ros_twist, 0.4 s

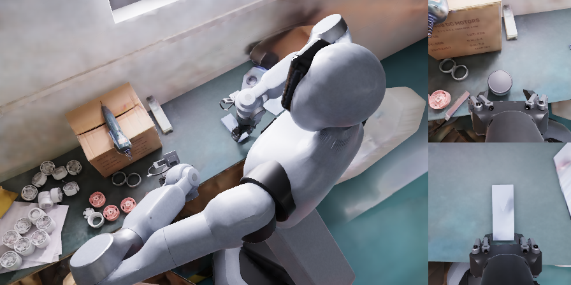R 311 -194 50, 10 -12 -99, -26 -96 9, 55. L 370 122 105, 44 -26 -86, -42 -90 6, 85. Camera -123 473 1311, 34 -39 -86, -75 -66 0

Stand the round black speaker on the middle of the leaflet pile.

right_twist: {linear: {x: -0.003, y: 0.002, z: 0.053}, angular: {x: 0.00, y: -0.03, z: -0.01}}
right_gripper: {position: 0.082}
left_twist: {linear: {x: 0.005, y: 0.018, z: 0.000}, angular: {x: -0.02, y: -0.01, z: 0.01}}
left_gripper: {position: 0.088}
